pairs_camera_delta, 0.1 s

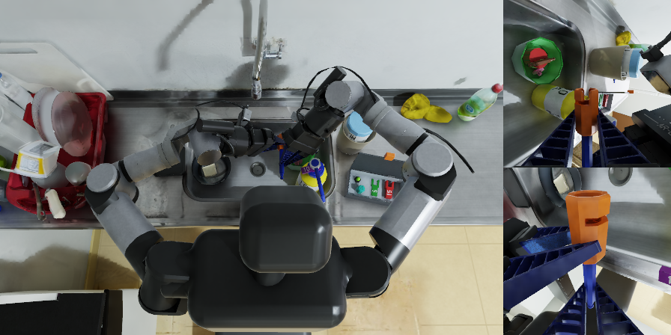R 96 -14 1003, -55 57 61, 83 28 48, 13. L 94 -73 1036, 80 -4 60, 55 -35 -76, 28. Camera 1218, 0 -33 -94

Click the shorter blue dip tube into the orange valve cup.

R: position x=+1 y=-4 z=+3 rotation rx=+0.6 ry=+0.4 rz=+0.5 grip=+21 | L: position x=+2 y=+2 z=-1 rotation rx=-0.1 ry=+0.2 rz=+0.1 grip=-28
